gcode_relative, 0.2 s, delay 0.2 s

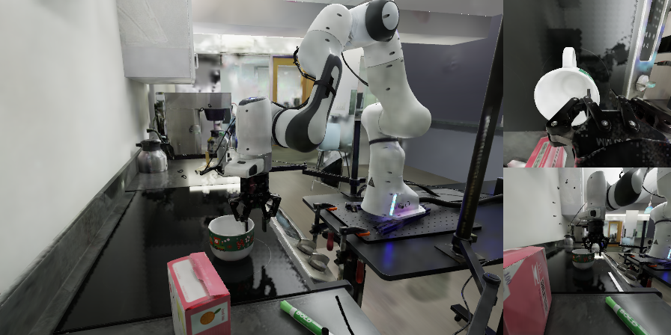R 518 156 68, -2 -2 -100, -100 0 2, 46. Camera 669 810 418, -20 -95 -25, -98 21 0

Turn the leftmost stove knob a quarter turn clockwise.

G91 G1 X-10.0 Y6.4 Z15.1 A-2.1 B-2.1 C6.0 S46.2
